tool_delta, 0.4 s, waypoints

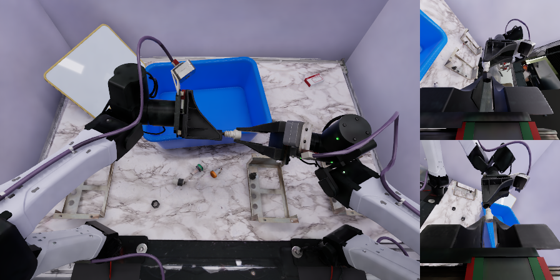R 76 446 246, -99 -8 13, 15 -49 86, 23. L 13 442 252, 99 10 0, 9 -86 -50, 21. Camera 715, 1 89 47, 100 -1 0

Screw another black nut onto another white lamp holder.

R500500500499500500477 L503497502500501499479
